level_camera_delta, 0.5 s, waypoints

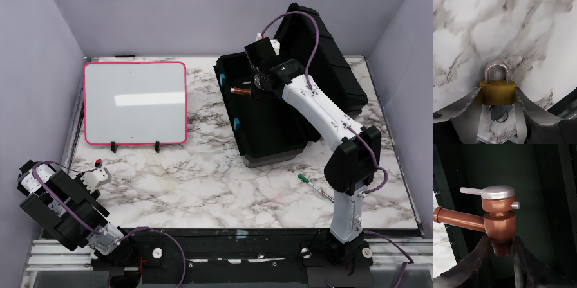R 130 755 605, 0 75 66, 100 1 0, 25. L -406 937 304, 29 93 23, 64 -1 -77, 35. Camera 956, 0 88 48, 100 0 0

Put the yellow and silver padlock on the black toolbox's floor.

R508530583505524502475 L500500500500500500465
